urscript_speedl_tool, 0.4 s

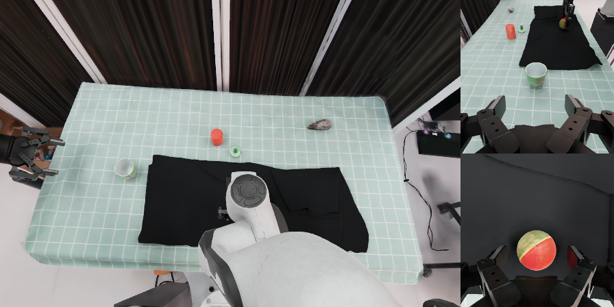R 41 828 114, 1 100 -1, 100 -1 1, 78. L -480 713 261, 83 56 1, 1 -1 -100, 78. Camera 864, 1 93 36, 100 -1 0

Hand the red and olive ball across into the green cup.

speedl(in_tool([0.000, 0.000, 0.000, 0.00, 0.01, 0.00]), a=5) # right
rq_move(141) # right
speedl(in_tool([0.059, -0.008, 0.077, 0.00, 0.00, 0.00]), a=5) # left
rq_move(20) # left
